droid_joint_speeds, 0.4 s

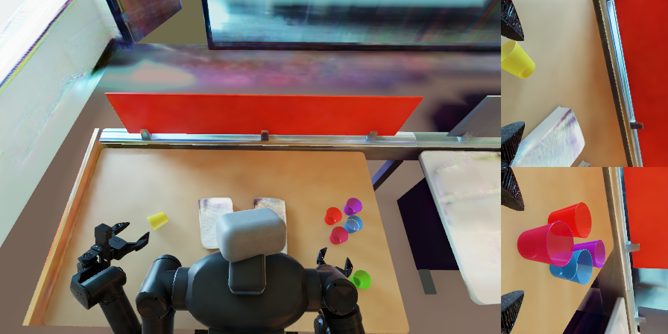R joints 60 -16 -2 -113 -24 -24 -25, 207 -407 88, 82 -42 -38, -46 -89 0, 92. L joints 33 7 61 -140 1 45 -78, 263 439 252, 75 -33 -58, -39 -92 2, 92. Camera -81 -2 1327, 51 -1 -86, 0 -100 1

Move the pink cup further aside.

[-0.09, -0.09, 0.11, 0.03, -0.02, 0.00, -0.17, 0.00, 0.00, 0.00, 0.00, 0.00, 0.00, 0.00, 0.00, 0.00]
